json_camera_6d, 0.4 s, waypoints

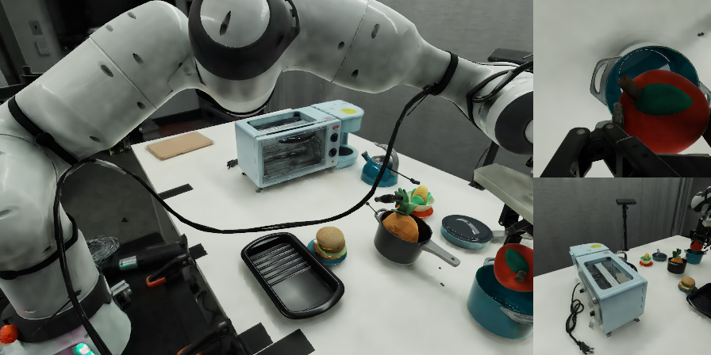R 448 152 532, 4 87 50, -4 -50 87, 67. Camera 554, -4 -87 -50
{"arm": {"position": [0.448, 0.152, 0.532], "rotation": [-0.998, 0.053, -0.018, -0.042, -0.498, 0.866], "gripper": 0.067}}

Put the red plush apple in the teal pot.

{"arm": {"position": [0.459, 0.200, 0.561], "rotation": [-0.997, 0.075, -0.003, -0.040, -0.501, 0.865], "gripper": 0.027}}
